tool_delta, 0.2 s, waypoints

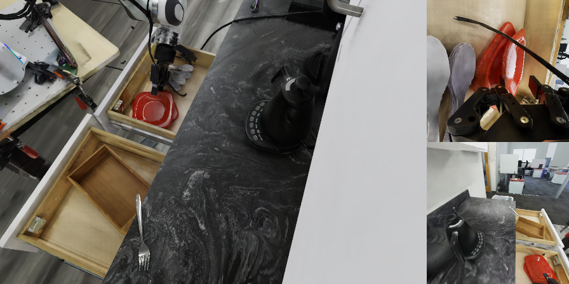R -217 816 610, -24 55 -80, -15 -84 -52, 46. Camera 714, -1 90 45, 100 1 0

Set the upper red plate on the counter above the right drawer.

R500505505500500500498
